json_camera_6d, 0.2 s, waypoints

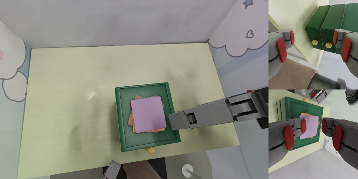R 109 74 318, -74 35 58, -63 -4 -78, 47. L -80 290 471, 36 -64 68, 30 -61 -73, 106. Camera 629, 12 -27 -95
{"right": {"position": [0.109, 0.074, 0.318], "rotation": [0.251, 0.936, -0.247, -0.626, -0.038, -0.779], "gripper": 0.047}, "left": {"position": [-0.080, 0.290, 0.471], "rotation": [-0.883, -0.468, 0.026, 0.303, -0.613, -0.729], "gripper": 0.106}}

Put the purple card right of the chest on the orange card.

{"right": {"position": [0.115, 0.073, 0.289], "rotation": [0.242, 0.938, -0.248, -0.628, -0.044, -0.777], "gripper": 0.070}, "left": {"position": [-0.079, 0.293, 0.472], "rotation": [-0.883, -0.468, 0.032, 0.302, -0.620, -0.724], "gripper": 0.106}}
